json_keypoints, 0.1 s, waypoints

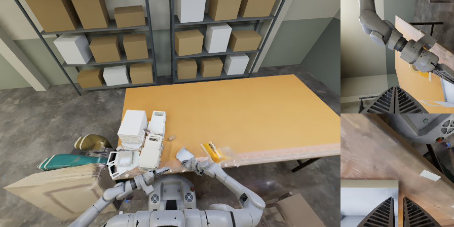R 470 -122 23, 44 45 -78, -72 69 0, 15. L 334 6 278, 44 -89 -14, -3 14 -99, 0. Camera -42 -29 1333, 64 0 -77, -3 -100 -3
{"right": {"points": [417.3, -176.1, 116.5, 482.3, -134.4, 23.1, 456.9, -110.0, 22.9]}, "left": {"points": [281.5, 112.4, 295.6, 334.0, 7.5, 268.5, 334.6, 4.6, 288.3]}}

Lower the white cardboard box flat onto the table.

{"right": {"points": [409.0, -183.1, 151.2, 474.7, -142.2, 57.7, 448.7, -117.3, 57.3]}, "left": {"points": [281.4, 112.3, 295.0, 334.0, 7.3, 268.2, 334.6, 4.5, 288.0]}}
